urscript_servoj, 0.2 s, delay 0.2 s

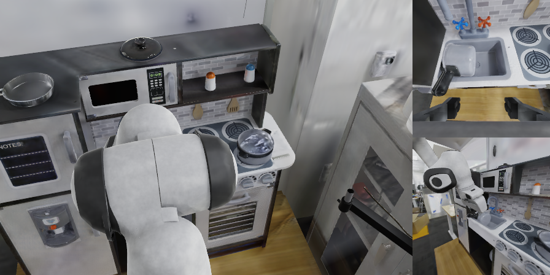R joints -15 14 2 -138 23 172 22, 543 -150 109, 36 -3 -93, -19 -98 -5, 63. Camera -194 58 991, 65 -32 -69, -42 -91 2
servoj([-0.2619, 0.2472, 0.0305, -2.4013, 0.3941, 3.0018, 0.3756])
rq_move(49)

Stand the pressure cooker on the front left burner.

servoj([-0.1306, 0.2312, 0.0261, -2.4679, 0.3866, 3.1086, 0.4955])
rq_move(44)
